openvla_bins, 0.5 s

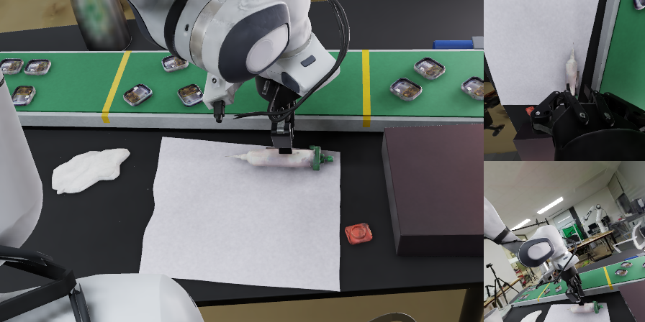R 71 -38 934, 11 62 78, 11 -79 61, 41. Camera 748, -11 -64 -76

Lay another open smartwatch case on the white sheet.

109 86 144 126 120 118 158
